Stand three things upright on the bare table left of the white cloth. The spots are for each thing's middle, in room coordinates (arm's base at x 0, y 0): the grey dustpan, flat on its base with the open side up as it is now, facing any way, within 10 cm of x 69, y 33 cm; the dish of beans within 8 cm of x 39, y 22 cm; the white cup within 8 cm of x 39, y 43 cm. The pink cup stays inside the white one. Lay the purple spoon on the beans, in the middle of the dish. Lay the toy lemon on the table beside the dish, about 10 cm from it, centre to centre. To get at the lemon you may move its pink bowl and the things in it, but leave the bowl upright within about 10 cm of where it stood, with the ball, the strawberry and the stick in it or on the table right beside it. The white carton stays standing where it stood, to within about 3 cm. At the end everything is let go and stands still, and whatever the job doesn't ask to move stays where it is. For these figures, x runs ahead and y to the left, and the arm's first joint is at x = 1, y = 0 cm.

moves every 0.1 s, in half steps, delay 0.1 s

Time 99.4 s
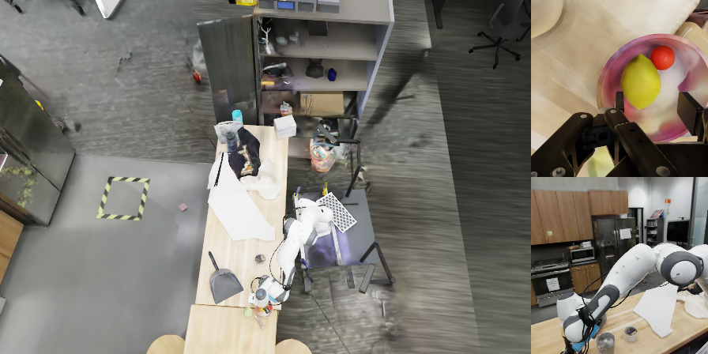C563 R492999350503600497557496418052e547999440

R494544497507500505500
R487542493505502504500
R485540490
R486538483
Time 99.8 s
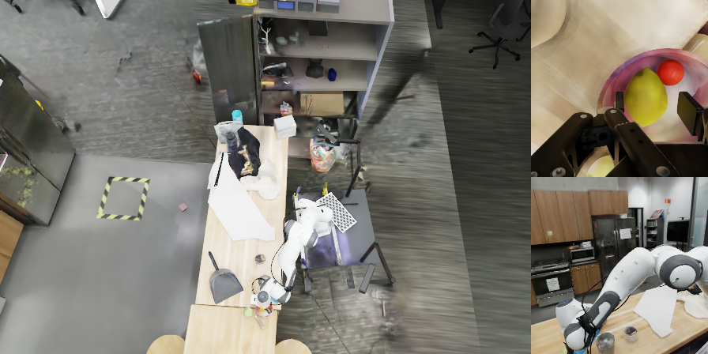C563 R493999352503600500558499419052e548999438

R488538477498502505500
R488540473498502505500
R488534473498502505500
R488526474
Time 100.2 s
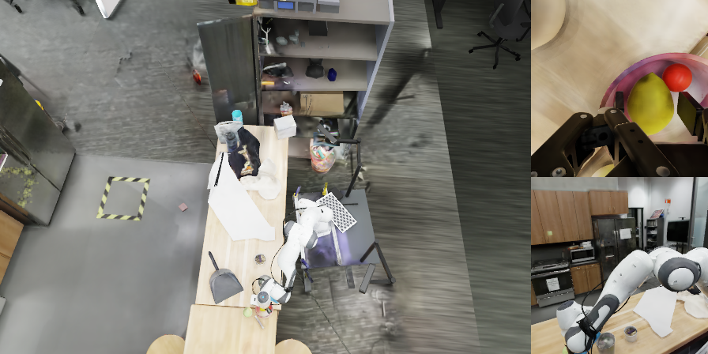C563 R493999352502600501558499419052e547999437

R488520474
R488514474
R489512476498502505460
R488510477498502505460
